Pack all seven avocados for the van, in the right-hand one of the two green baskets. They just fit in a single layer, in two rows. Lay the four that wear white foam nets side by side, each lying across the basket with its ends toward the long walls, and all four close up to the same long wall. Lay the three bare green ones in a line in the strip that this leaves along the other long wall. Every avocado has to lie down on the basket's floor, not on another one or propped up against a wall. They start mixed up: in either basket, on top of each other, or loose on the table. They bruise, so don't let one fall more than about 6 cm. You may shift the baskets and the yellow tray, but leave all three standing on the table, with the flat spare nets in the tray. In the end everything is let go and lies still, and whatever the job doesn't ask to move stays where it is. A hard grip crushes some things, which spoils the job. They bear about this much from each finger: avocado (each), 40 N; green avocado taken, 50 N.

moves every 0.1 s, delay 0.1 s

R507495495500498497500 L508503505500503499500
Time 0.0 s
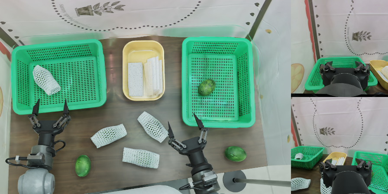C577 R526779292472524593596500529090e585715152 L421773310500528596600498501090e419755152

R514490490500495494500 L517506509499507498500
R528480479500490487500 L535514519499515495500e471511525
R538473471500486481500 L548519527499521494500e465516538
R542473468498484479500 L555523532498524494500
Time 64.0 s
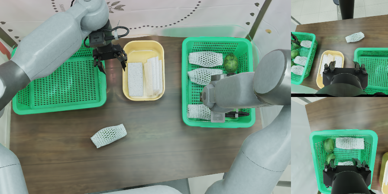C577 R559797316516597519401515505064e563637287 L468775331518593469402513484066e403688288

R437494454505501507500
R436499452502503507500e483514517
R433505456500505508500e481524524
R433508458498506508500
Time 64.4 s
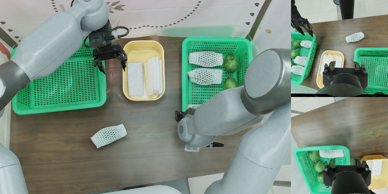C577 R535794300508596527401505512064e560640289 L468775331518593469402513484066e403688288

R430513464494509511500
R428517468492511513500
R429520479489517516500e499544520
R428522483485521519500e504544516
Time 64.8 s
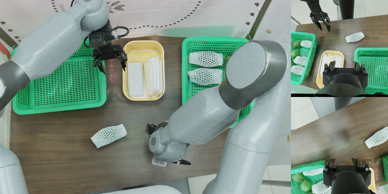C577 R509800287497598519404492527064e557655299 L468775331518593469402513484066e403688288

R434518495484526519500
R439515499482529518500
R447508502482531517500e521537502
R453503504482532516500e514528500
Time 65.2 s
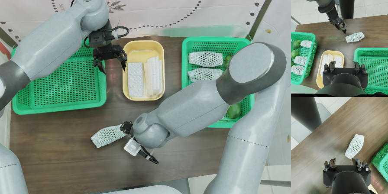C577 R484807284475597501425480563064e563672303 L468775331518593469402513484066e403688288

R462500505485529512500
R468500505487527509500
R477503502490518506500e497513502
R486507501494511503500e487501505
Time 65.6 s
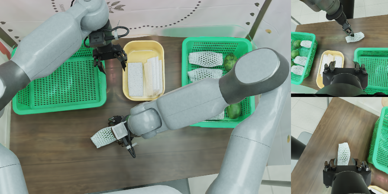C577 R469808284459591495458486590064e567683303 L468775331518593469402513484066e403688288

R496506503499504500500
R499502500
hold
hold
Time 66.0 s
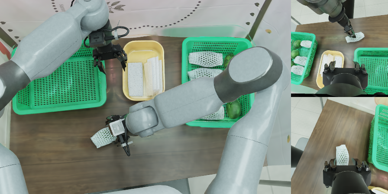C577 R467809285457590495464488593064e564683304 L468775331518593469402513484066e403688288

hold
R501502499499500500524
R501504499499499500524
R501509500500499500517e488494503
R501513499e484494504
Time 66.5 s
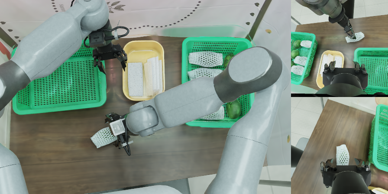C577 R467811284456590494464488592085e563683304 L468775331518593469402513484066e403688288

R501520500500499499500
R498524501
R496525500
R496523499e481510505
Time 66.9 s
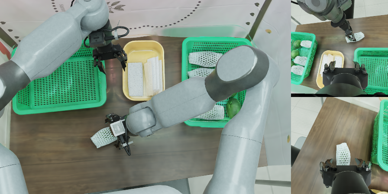C577 R466818285457590494463488592087e558685306 L468775331518593469402513484066e403688288

R497517499e483504504
R499511499
R499505499
R500502500
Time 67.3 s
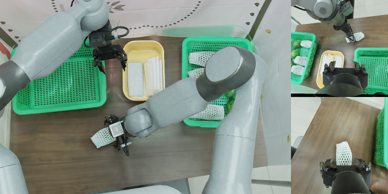C577 R465824284457590494463488592087e553687307 L468775331518593469402513484066e403688288

hold
hold
hold
R500500500500499500460
R500500499500499500460
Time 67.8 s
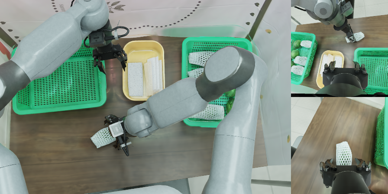C577 R465824284457590494463489592082e552687307 L468775331518593469402513484066e403688288

R500500500500500500469
R500499500500500500489
R500499500500500500490
R500499500500500500490
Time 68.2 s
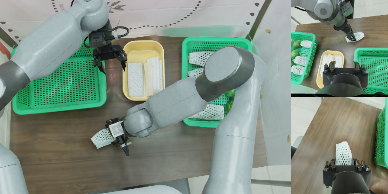C577 R465824284457590493462489592057e553687307 L468775331518593469402513484066e403688288

R500490500500500500490
R500481500
R507467503503501501490
R514459506506503501490
R535459510513506501490e525456488
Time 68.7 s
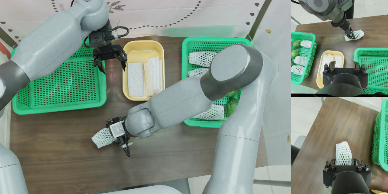C577 R467816285457590496463487592057e556681305 L468775331518593469402513484066e403688288

R552463514518507501490e529456484
R567471513519506498490
R568474517520505498490
R566476520518502498490e523463479
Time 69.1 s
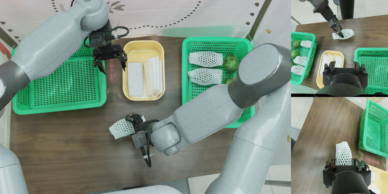C577 R484804290457588519470466589057e567668300 L468775331518593469402513484066e403688288

R566478523515501496490e511455478
R567480531512499495490
R565482533508499496490
R569485536502503499490
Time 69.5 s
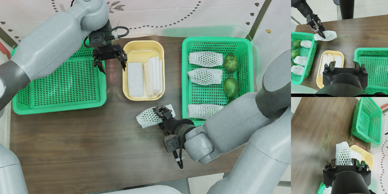C577 R512795300460583538468448579057e576651290 L468775331518593469402513484066e403688288

R570486537498506503490
R573491539493510505490
R574496538489513506490
R566507539485515506490
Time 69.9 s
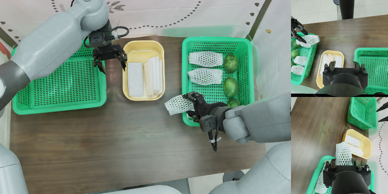C577 R534792309459584534475453585057e583638276 L468775331518593469402513484066e403688288

R557518537481517506490
R538529531480514504490
R523536525482512502490
R508531514488507501490
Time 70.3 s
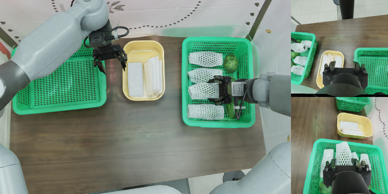C577 R557799322458589518500480598057e586643278 L468775331518593469402513484066e403688288

R503524506494503500490
R501513501
R500505501
hold
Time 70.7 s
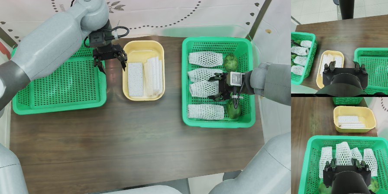C577 R558807324458590512505488599057e585651284 L468775331518593469402513484066e403688288

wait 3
R501507499
R502513498500501500490
R503523496500502500490
R502529496
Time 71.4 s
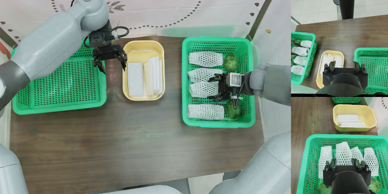C577 R558810324458590513506488599057e586654285 L468775331518593469402513484066e403688288

R502530496
R501528497
R500519499
R499512498
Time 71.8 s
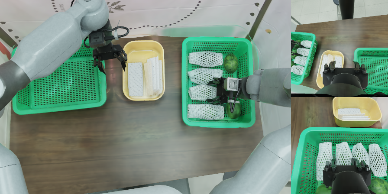C577 R559821323459590514507488599057e586663288 L468775331518593469402513484066e403688288

R499505500
R499502500
hold
hold
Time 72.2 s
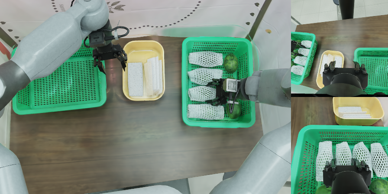C577 R559823323459590513507488599057e586665289 L468775331518593469402513484066e403688288

R500500500500500500514
R500500500500500500507
R502491498
R504482497
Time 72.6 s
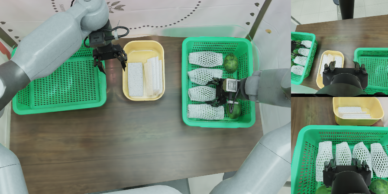C577 R559822323459590513507488599064e586663289 L468775331518593469402513484066e403688288

R506464493500500497500
R507451490500500493500
R504453482499497484500
R501462476498496476500
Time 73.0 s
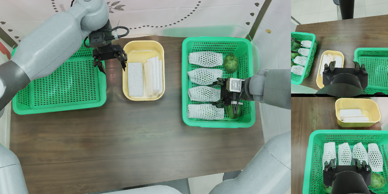C577 R562810319466593512506489599064e585651283 L468775331518593469402513484066e403688288

R511466463496495483500
R524467455496496493500
R542473449496501494500
R542477444496502492500
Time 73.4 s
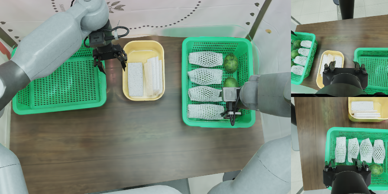C577 R569797304485599506500493600064e574633278 L468775331518593469402513484066e403688288

R537481448496502492500e488476480
R533483452496502493500
R523488467498501495500
R515492479499501497500
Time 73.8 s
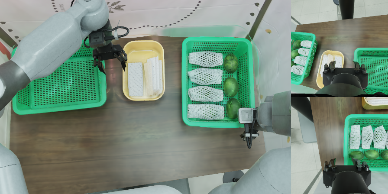C577 R583790285495600501501499600064e571625270 L468775331518593469402513484066e403688288

R507496491
R503498496
hold
hold
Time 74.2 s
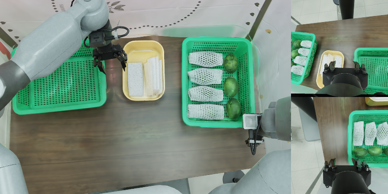C577 R585789281496600501502499600064e571624269 L468775331518593469402513484066e403688288

hold
hold
hold
hold
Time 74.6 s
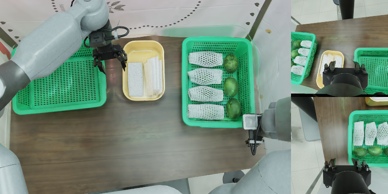C577 R585789281496600501502499600064e571623269 L468775331518593469402513484066e403688288

hold
hold
hold
hold
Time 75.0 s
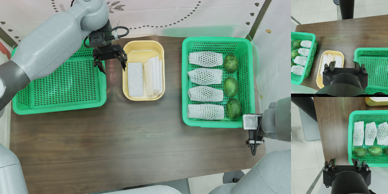C577 R585788281496600501502499600064e571623269 L468775331518593469402513484066e403688288

hold
hold
hold
hold
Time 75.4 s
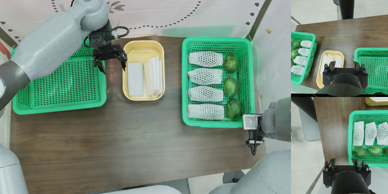C577 R585788281496600501502499600064e571623269 L468775331518593469402513484066e403688288

done
